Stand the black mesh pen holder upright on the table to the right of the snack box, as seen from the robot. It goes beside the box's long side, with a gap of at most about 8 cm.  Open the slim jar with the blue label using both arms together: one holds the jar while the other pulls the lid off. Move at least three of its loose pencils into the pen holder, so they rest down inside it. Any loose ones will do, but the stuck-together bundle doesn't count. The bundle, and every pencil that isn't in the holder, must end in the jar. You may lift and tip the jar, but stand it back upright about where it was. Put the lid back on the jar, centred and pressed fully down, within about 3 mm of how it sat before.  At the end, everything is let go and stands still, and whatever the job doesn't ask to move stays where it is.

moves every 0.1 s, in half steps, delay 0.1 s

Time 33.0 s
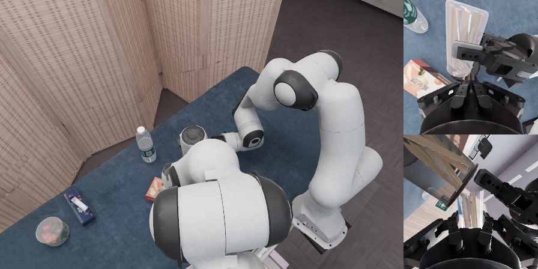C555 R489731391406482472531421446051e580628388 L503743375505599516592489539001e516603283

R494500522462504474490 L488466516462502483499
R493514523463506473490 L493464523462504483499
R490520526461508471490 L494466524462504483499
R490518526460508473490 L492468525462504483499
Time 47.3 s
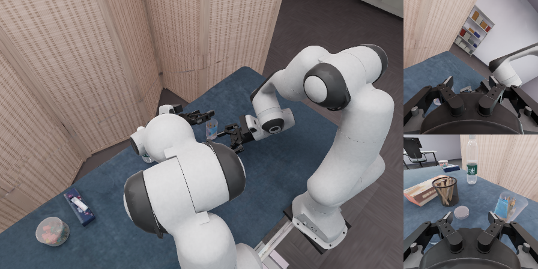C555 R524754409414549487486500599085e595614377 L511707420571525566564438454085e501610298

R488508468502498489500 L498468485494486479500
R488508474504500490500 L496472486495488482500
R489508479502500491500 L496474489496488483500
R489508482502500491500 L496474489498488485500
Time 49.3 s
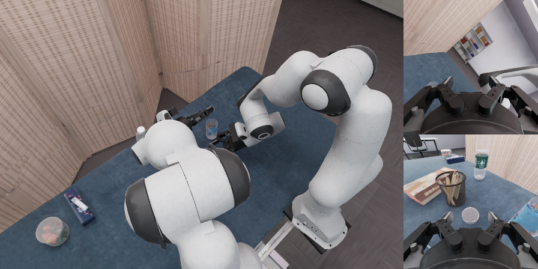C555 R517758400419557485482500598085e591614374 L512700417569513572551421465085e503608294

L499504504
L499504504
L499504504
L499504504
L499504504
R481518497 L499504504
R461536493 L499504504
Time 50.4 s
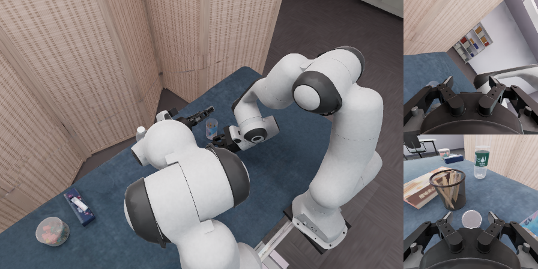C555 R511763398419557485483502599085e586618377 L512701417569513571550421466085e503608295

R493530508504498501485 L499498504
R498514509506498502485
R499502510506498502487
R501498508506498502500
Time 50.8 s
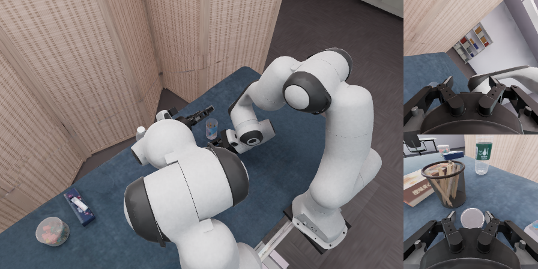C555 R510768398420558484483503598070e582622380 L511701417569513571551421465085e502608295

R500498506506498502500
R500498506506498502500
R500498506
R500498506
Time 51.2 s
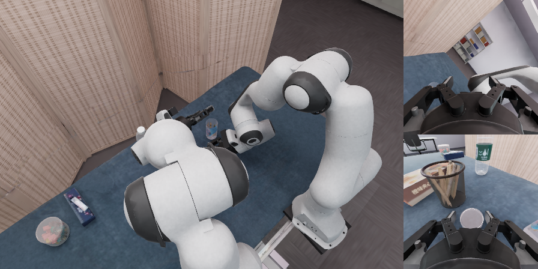C555 R509768398420558485482501598070e582622380 L511701417569513572551421465085e502608295

R500498506
R502498504
R502500504499502502460
R502500501499502502460
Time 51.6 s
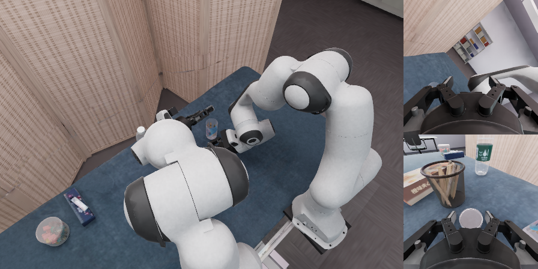C555 R509768399420557485482500598069e582622380 L511701417569513572551421465085e502608295

R500500500499500502460
R500500500500500500460
R500500497500500500460
R500500497500500500460
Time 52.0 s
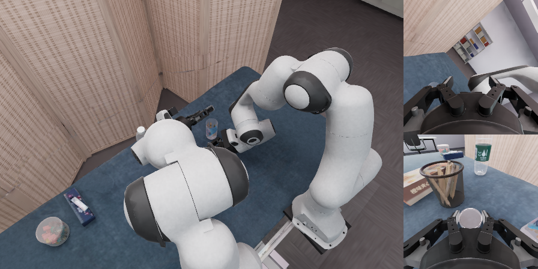C555 R510768399419557485482500598053e583622381 L511701417569513572551421465085e502608295

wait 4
R504470498498502511490 L501500498497498492500
R511440499496506523490 L501500498493494483500
R520418502496508529490 L503498497490492475500
R534400506498510533490 L500496497487490470500
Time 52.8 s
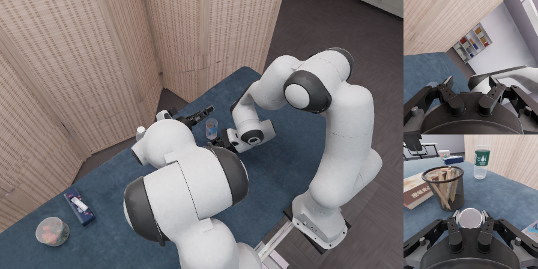C555 R508765399416552485483501599053e584621381 L512701417569511572549420466085e502608295

R540384509498510536490 L500496494487490467500
R540382506497510534490 L497494495487488467500
R542384510497506534490 L495492493488488465500
R542388513497504534490 L494492492486488464500
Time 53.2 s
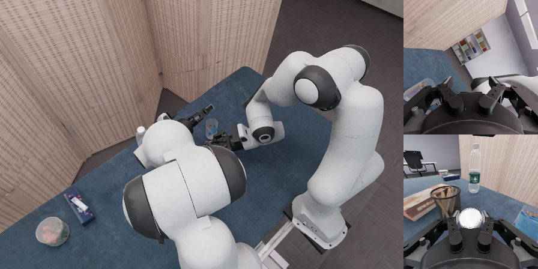C555 R511752403407535491490500600053e590618380 L512701417567506574538412472085e501609296

R539400513498500533490 L494492492488488465500
R541406520498498533490 L492492491488488465500
R541410526497496534490 L494492492486488464500
R540418527498496533490 L494494492487488467500
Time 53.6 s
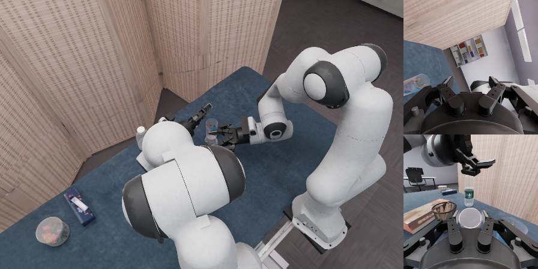C555 R515739409402516494494498600053e597615379 L512700417564500576526406478085e501609297

R539418532497496534490 L495494493487488467500
R536420532497494534490 L497492492486490464500
R532426531496492531490 L497492492488490465500
R529430536495492533490 L497492492488490465500
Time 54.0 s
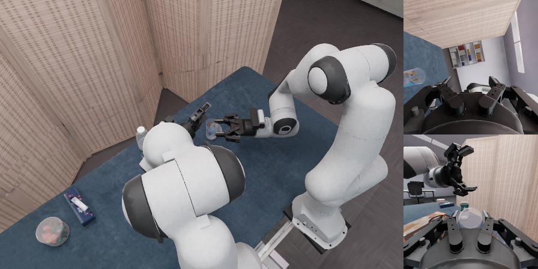C555 R520726416400497496496497600053e601615382 L512700417561496579512402485085e501609297

R527432539494490534490 L495494493486488464500
R524440537492490533490 L497494492488488465500
R521438534492490536490 L497494492488488463500
R518432531491490540490 L496492489485488460500
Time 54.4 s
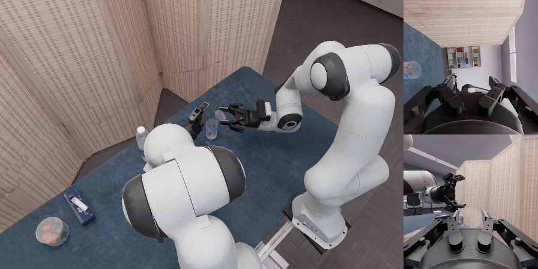C555 R524714423402479498499495600053e604617385 L512699417556491582498400491085e501609297

R511446518491488532490 L495494490487490467500
R501442508490488536490 L496492489486490464500
R490432502490490542490 L495490488488488460500
R480418496489492549490 L510486506489490467500
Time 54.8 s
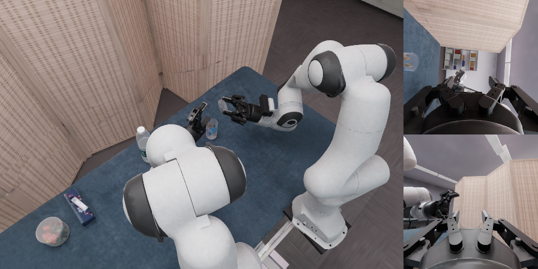C555 R527704428408460498500496600053e605620390 L512699416551488585482402496085e501609297

R471416496490494550490 L524484524492494479500
R476442494492494536490 L523484523495496488500
R484470494494492522490 L526484534495498493500
R493488496495494509490 L525488544494498495500
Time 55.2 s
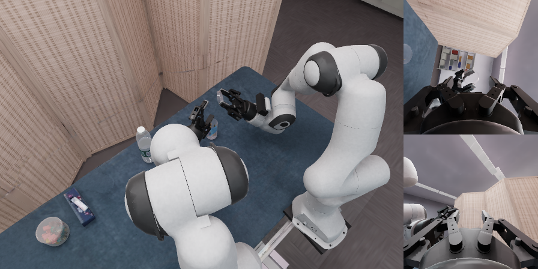C555 R523693428420441499500498600053e603623393 L514698418547485587473404497085e502609297

R498494499496494505490 L524490545494498495500
R500494497496494505490 L524492545494498495500
R500494494497494503490 L522496541494498495500
R497496495496494502490 L518498537494498495500
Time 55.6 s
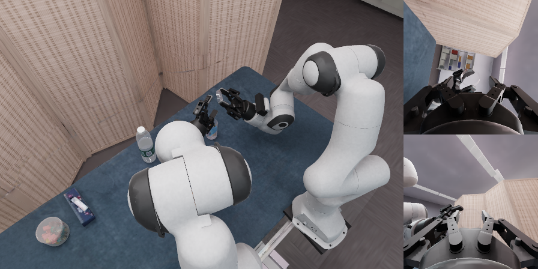C555 R523692428421439500501499600053e603624394 L518695423547485587473404497085e503609298

R497498495496494502490 L513500533494498495500
R498500496497494500490 L510500531494498495500
L509502529494498495500
L509500529495498496500
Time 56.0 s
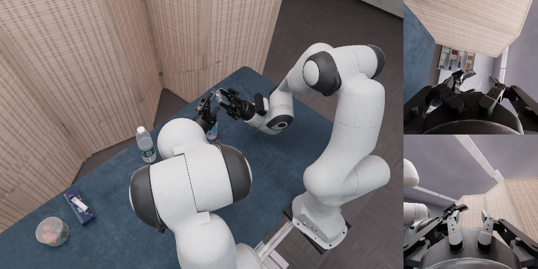C555 R523692428422438499499500600053e603624395 L520695426547485587473404498085e503610299

L512500529495498496500
R503500497 L510500525495498496500
L507502519494498495500
L504502517494496495500
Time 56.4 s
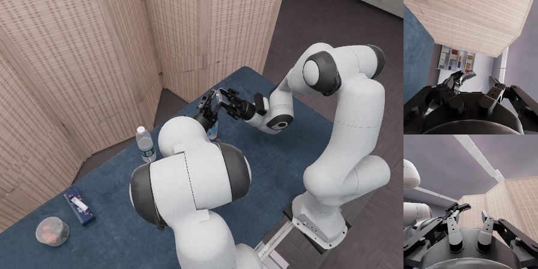C555 R523692428422438499498500600053e603624395 L521695429547485587473404498085e503611301

L502502513494496495500
L502502513495498496500
L504502511495498496500
L502502510
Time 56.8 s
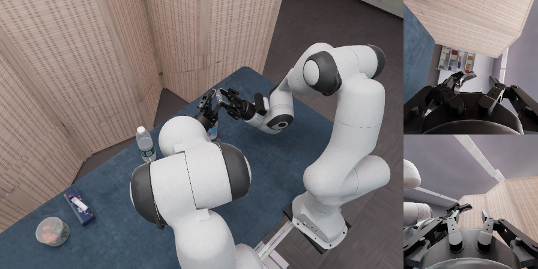C555 R523692428422438498498500600053e604624395 L521695429547485587473404498085e503611301

L502500507
hold
hold
hold
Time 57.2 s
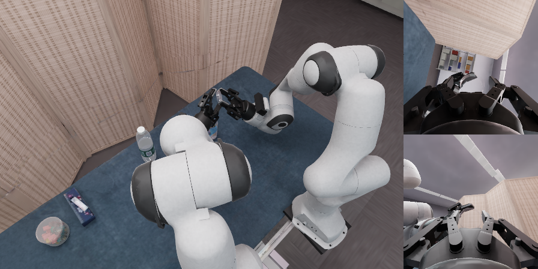C555 R523692428422438498498500600053e604624395 L522695430546486588471404499085e504611301

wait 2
L481504476
L463506451
L460506446
L451504425
L450498408
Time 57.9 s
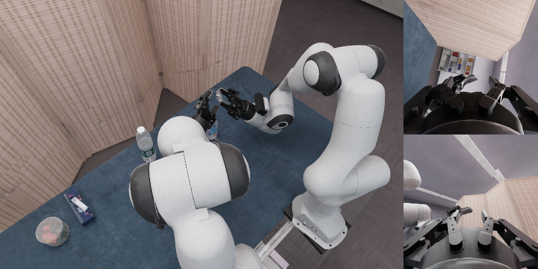C555 R523692428422438498498500600053e604624395 L517697428544486589471404500085e503611301

L461492415502506501500
R494514500498504487490 L460488406502506501500
R492530503494508473490 L460486401502506501500
R490530502494508471490 L469484411504506501500
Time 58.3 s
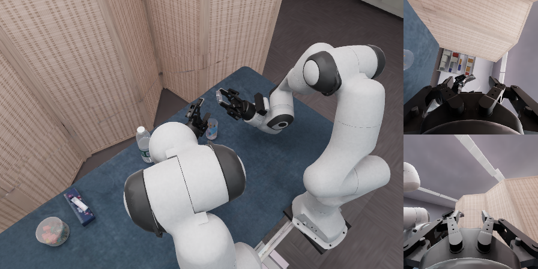C555 R523694428420440499498500600053e604624394 L510699421544487589471404500085e501610298

R492528503492512464490 L483484429503506500500
R490528502490516460490 L498484448503506500500
R490532502488518453490 L510482461502506501500
R490534499488520450490 L513482467502506501500
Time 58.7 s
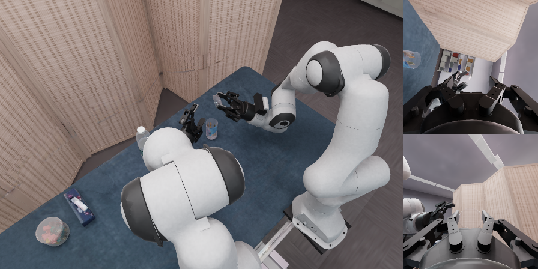C555 R521701430411455503502503600053e604621391 L505699415543486589470404499085e501609295

R491534498487520448490 L512482468502506501500
R493534496487522448490 L512482468502506501500
R494536495487522448490 L509484471
R495538493488522450490 L504488477
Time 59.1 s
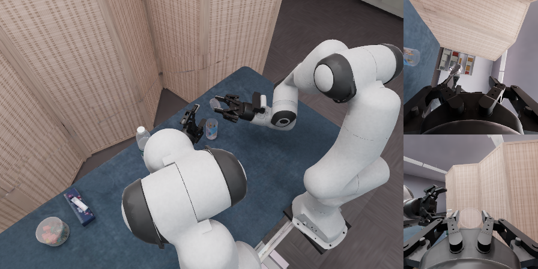C555 R518709432403480511511505599053e604613380 L506698413545486588471404500085e502608294

R497538492487522451490 L499494486
R497540492487522451490 L497498495
R497542492487520451490 L496502502
R497544492488520453490 L498504506
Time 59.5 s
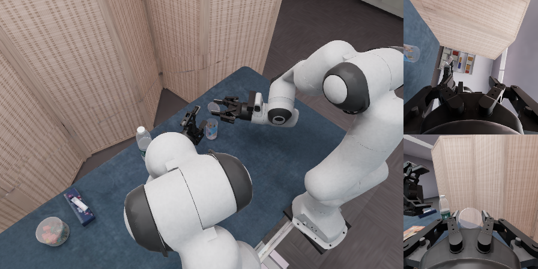C555 R517717434402508520521505598053e604608368 L507697410546486588471404500085e503607291

R497544495487520454490 L498504506
R494544498487522454490 L499504507
R493544502487520454490 L499504507
R492540501489520458490 L499504507
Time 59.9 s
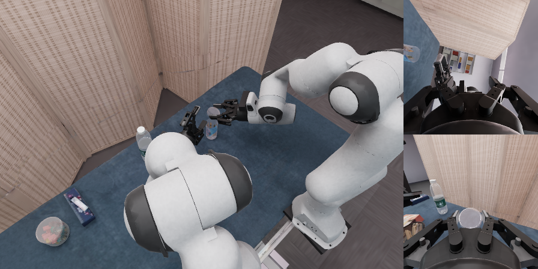C555 R516724434410533527529503595053e603606362 L507697410546486588471404500085e503607291

R492530501491516468490 L499504507
R496528499491514476490 L499504507
R500530497492512482490 L499504507
R501534496492510485490 L499504507
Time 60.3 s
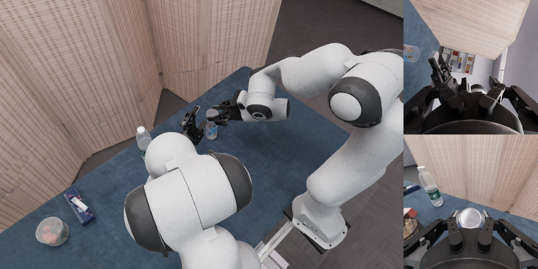C555 R515728435418548530535500594053e602606360 L507697410546486588471404500085e503607291

R500538494492510488490 L498504506
R497540495492510488490 L499504504
R495540496492510488490
R495538496495508488490
